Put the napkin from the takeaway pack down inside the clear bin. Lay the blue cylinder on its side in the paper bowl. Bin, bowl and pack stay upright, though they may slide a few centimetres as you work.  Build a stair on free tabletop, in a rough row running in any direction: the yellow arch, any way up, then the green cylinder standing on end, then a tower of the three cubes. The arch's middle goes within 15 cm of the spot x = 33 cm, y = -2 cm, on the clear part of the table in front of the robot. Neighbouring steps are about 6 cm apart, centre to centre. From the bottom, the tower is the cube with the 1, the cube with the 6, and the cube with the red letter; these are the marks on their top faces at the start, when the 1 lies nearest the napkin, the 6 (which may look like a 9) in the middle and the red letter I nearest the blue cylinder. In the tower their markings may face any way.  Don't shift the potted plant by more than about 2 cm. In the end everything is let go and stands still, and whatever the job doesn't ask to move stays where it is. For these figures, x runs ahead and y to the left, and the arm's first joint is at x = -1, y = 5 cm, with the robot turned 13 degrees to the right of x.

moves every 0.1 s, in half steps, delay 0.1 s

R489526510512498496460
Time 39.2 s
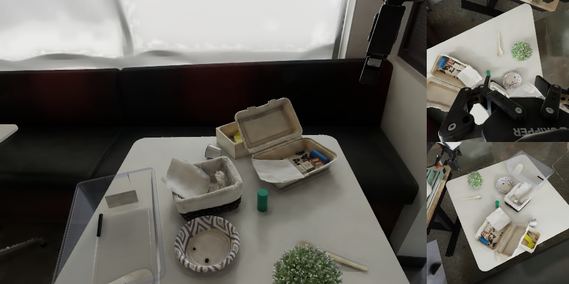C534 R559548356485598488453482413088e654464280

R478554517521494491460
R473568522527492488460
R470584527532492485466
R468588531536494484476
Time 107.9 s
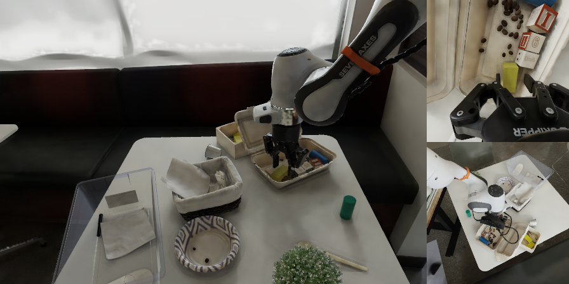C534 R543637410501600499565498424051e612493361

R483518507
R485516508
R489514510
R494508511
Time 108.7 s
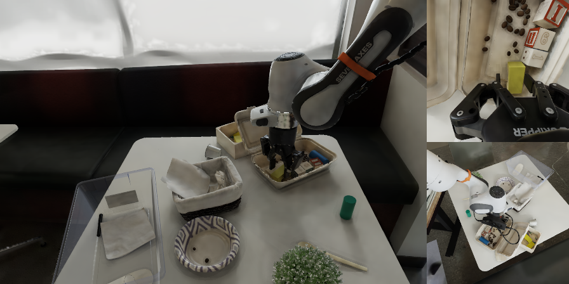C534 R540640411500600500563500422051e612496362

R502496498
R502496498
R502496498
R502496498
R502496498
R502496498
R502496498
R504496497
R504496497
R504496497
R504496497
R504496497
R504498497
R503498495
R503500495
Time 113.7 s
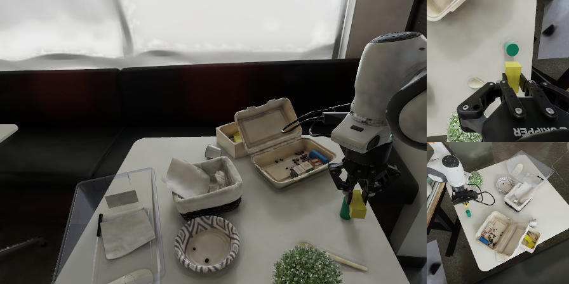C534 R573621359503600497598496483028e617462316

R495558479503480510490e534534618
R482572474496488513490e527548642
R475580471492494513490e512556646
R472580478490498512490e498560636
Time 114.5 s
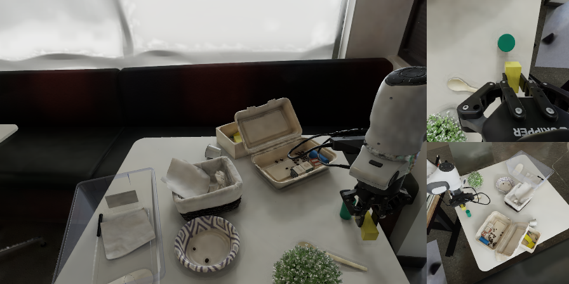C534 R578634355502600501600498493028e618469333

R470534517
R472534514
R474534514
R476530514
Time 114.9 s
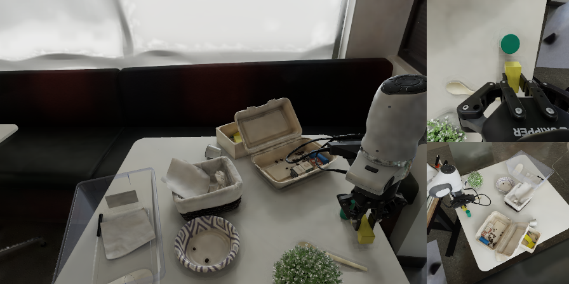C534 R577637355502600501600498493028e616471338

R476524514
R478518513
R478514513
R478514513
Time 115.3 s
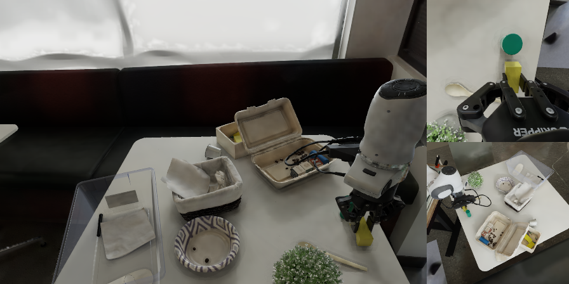C534 R576638355502600501600498492028e615473340

R480512513
R481512511
R487510508
R492508503
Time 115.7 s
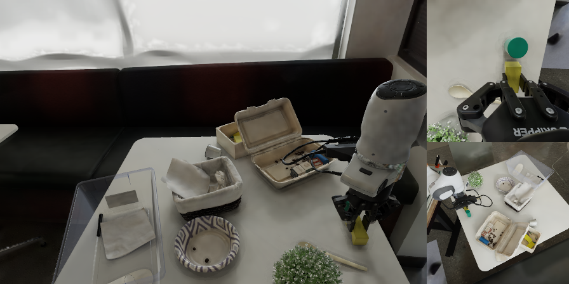C534 R574640357500600500600500493028e615474342

hold
hold
hold
hold
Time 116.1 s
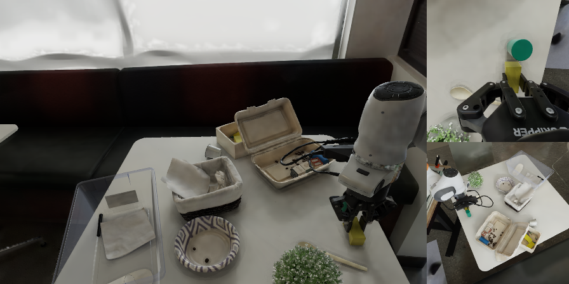C534 R573640357500600500600500493028e614475343

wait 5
R504498499
R504498499
R504498499
R504498499
R504498499
R504498499
R504498499
R504498499
R504498499500500498540
R504498499500500498540
R504498499500500498540
R502496502500500498532
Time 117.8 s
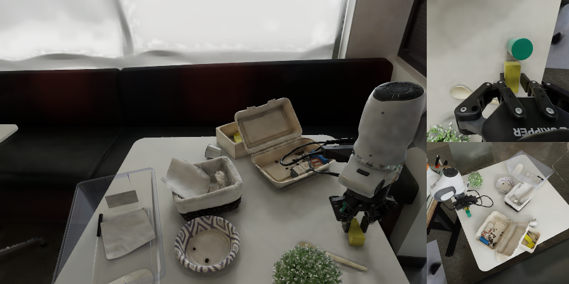C534 R574640356500600500600500493042e615475343

R504452499500500500523
R506408499500500500514
R511392521502508500500
R525392545505518495500e526422348
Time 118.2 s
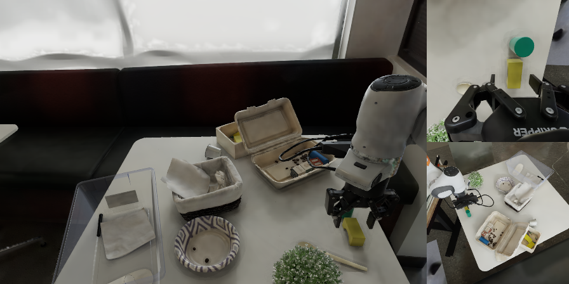C534 R571634356497600497599502489070e618471337

R533424572507528493500e516450403
R530458591507536493500
R515484575504528497500
R495498578500532502500
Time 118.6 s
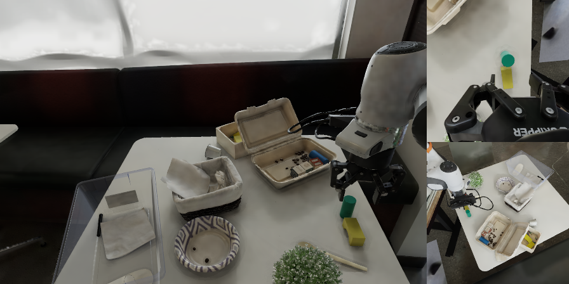C534 R577624366502600501597499475070e621465325

R483504588499538504500
R477506574499534504500
R472512581497536505500
R469514588497538505500
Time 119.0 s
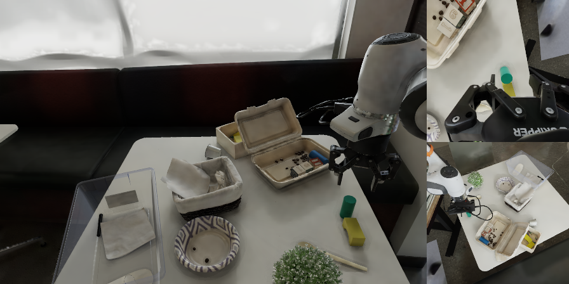C534 R578624376502600501591499458070e622466328

R471514575497532505500
R472516585497534505500
R475518591496538503500
R475518579498532502500
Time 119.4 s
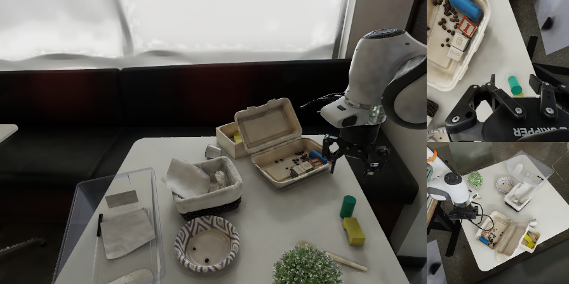C534 R577624385501600501584500445070e624468334

R475518587498536502500
R475520593498540502500
R477518578498532502500
R477520586498534502500
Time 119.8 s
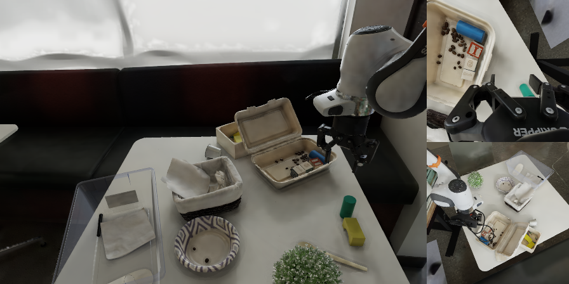C534 R577624398501600501571500430070e624472340

R477520592498540502500
R479520578496534503500
R479522586496536503500
R479524586496538503500
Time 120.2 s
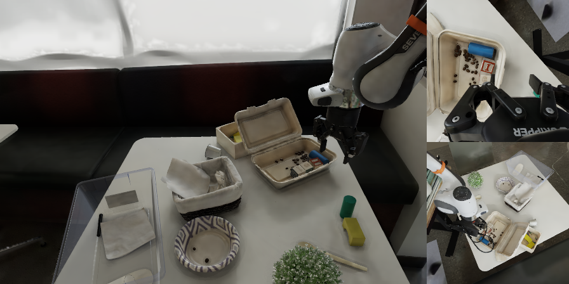C534 R577625407501600501560501420070e625475344

R480524582496534501500
R479532574496526501500
R479538564496518501500
R480542556498512502500
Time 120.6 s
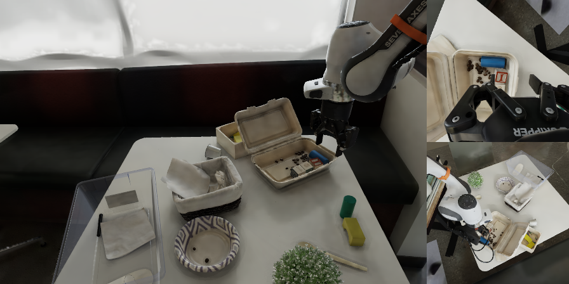C534 R576626417501600501548500413070e624479349

R483540547498510502500
R486538543498508500500
R488532538498506500500
R487530536
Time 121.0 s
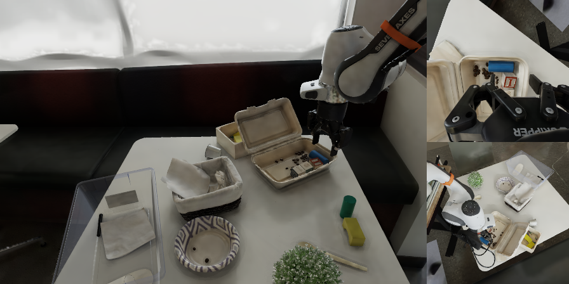C534 R575630422500600500545500411070e624483354

R489528534e482530527
R489528532500504500500e482530525
R488526530
R487522524
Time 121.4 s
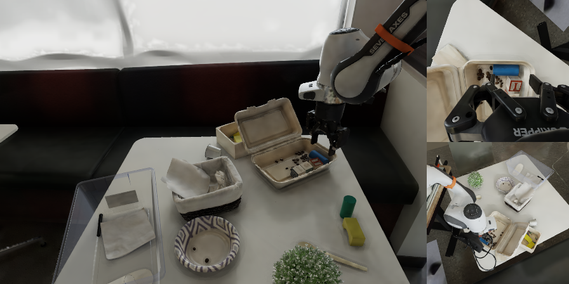C534 R575632425500600501544500410070e623485356

R489520520
R490518516
R490516514
R490514512
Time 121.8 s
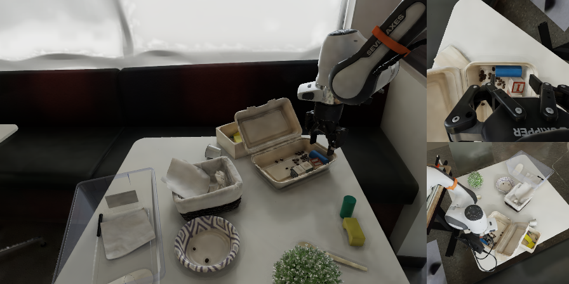C534 R575633426500600501543500410070e622487357

R491510507
R495506505
hold
hold
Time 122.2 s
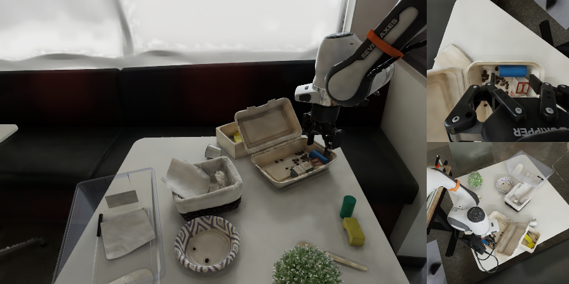C534 R574634427500600500543500410070e622488358

R504496499
R504496497
R504496497
R504496497
R504496497
R504496497
R504496497
R502496498
R502496498
R502496498
R502496498
R502496498
R502498498
R501498496
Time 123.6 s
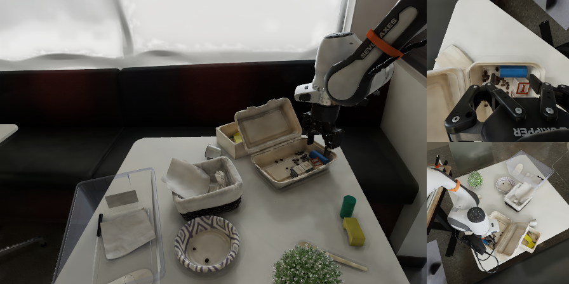C534 R574634428500600500543500410070e622488358

R501500496
R501500496
R501510496498502500500
R501518496
R502524498
R500530500
R496528503
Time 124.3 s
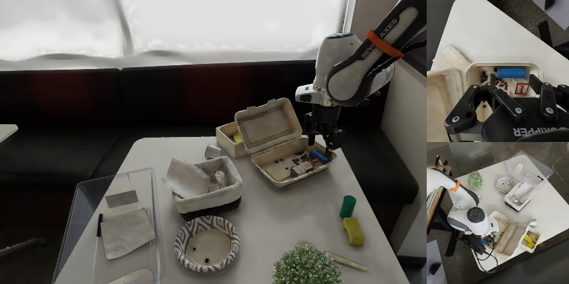C534 R575635427500600499543499410070e622488358

R493530505
R491530507
R490532512
R488532516
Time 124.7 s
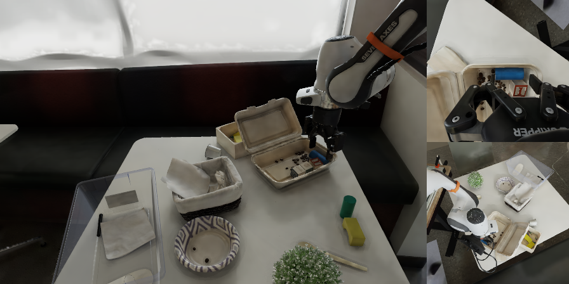C534 R575636426501600498543498410070e622489359

R489536518
R487540520
R489538520
R489534520
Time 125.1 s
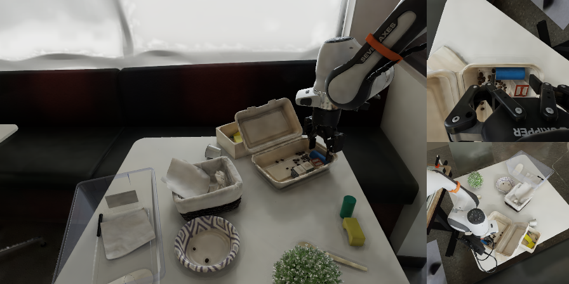C534 R575638426501600498543498410070e621490359

R487528520
R487522522
R487520522
R487520522506502501500
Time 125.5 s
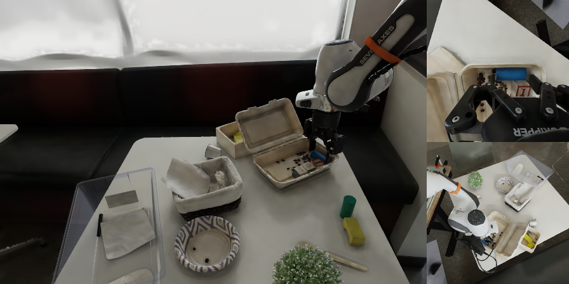C534 R575639426501600498543498410070e621491360

R489520518
R492516513
R495510509
R499502504
